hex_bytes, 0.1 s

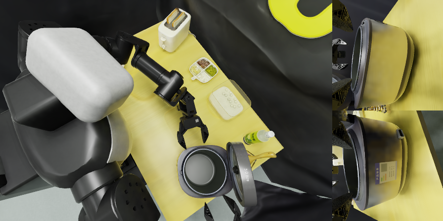R 213 795 -173, -30 61 73, -95 -9 -31, 84. L 142 794 49, 23 53 -82, 94 9 32, 91. Camera 979, 0 96 28, 100 0 0

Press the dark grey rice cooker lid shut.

7AB81C7678008A280A14A7737E27678007F77FA150
